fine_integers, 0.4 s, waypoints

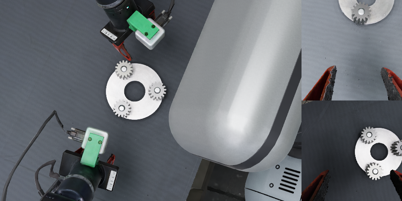R 302 -118 144, -43 17 -89, 37 93 0, 69. L 303 131 110, 4 -47 -88, -100 -7 0, 51. Camera 189 119 960, 6 -16 -99, -93 -36 0
30241,-11769,14388,-4967,-26233,-1223,6912,30289,13089,10969,20240,-18838,5075,5128

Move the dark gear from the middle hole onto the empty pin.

30250,-12622,14764,-4958,-26195,-1212,6960,30303,13103,11007,20143,-18875,5122,5150
